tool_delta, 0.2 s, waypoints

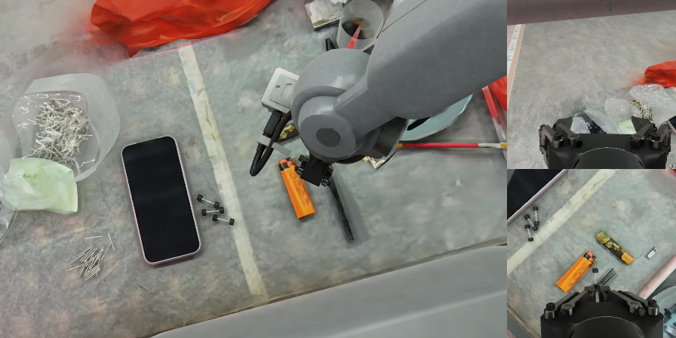R 83 1040 209, -1 100 0, 42 1 91, 7. L -386 872 83, 0 60 80, 100 -2 1, 89. Camera 1092, 0 98 19, 100 0 0

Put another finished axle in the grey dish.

R478533499499499504493
